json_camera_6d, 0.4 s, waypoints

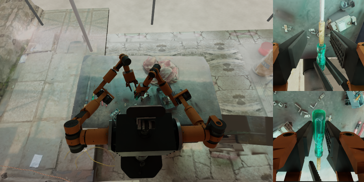R 2 48 1271, -32 49 81, -93 2 -38, 18. L -24 -17 1309, 23 70 68, 96 -26 -7, 38. Camera 1322, -1 -46 -89
{"right": {"position": [0.002, 0.048, 1.271], "rotation": [0.198, 0.872, -0.447, -0.927, 0.019, -0.375], "gripper": 0.018}, "left": {"position": [-0.024, -0.017, 1.309], "rotation": [-0.127, -0.671, 0.731, 0.964, -0.257, -0.068], "gripper": 0.038}}

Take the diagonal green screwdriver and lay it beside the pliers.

{"right": {"position": [0.002, 0.051, 1.272], "rotation": [0.203, 0.870, -0.448, -0.925, 0.021, -0.378], "gripper": 0.000}, "left": {"position": [-0.024, -0.018, 1.309], "rotation": [-0.133, -0.670, 0.730, 0.964, -0.260, -0.064], "gripper": 0.000}}
